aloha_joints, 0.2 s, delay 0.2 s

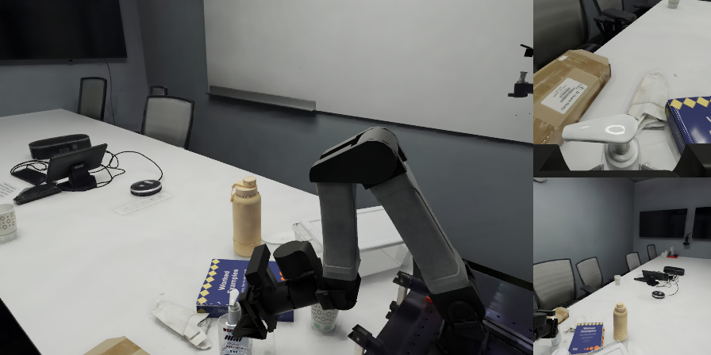R joints 18 125 27 71 -11 -5, 363 149 89, 77 46 -45, 51 -86 -1, 36. Camera -16 521 643, 59 -71 -38, -77 -64 1
[0.313, 2.189, 0.474, 1.236, -0.200, -0.094, 0.48]

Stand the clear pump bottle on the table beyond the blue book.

[0.302, 1.797, 0.505, 0.807, -0.209, -0.101, 0.30]
